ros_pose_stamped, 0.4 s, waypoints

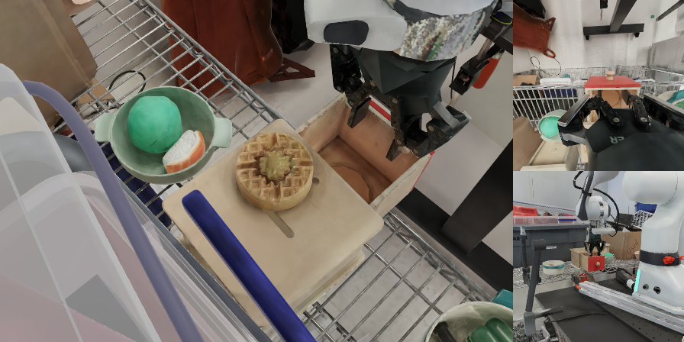R 599 -105 91, 0 0 -100, -1 100 0, 50. Camera 877 25 569, -29 -34 -89, -74 67 -1
pose: {position: {x: 0.5994, y: -0.1052, z: 0.0914}, orientation: {x: -0.005, y: 1.000, z: -0.001, w: 0.002}}
gripper: {position: 0.0496}

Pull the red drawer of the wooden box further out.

pose: {position: {x: 0.6064, y: -0.1049, z: 0.1214}, orientation: {x: 0.038, y: 0.999, z: 0.000, w: 0.003}}
gripper: {position: 0.0500}
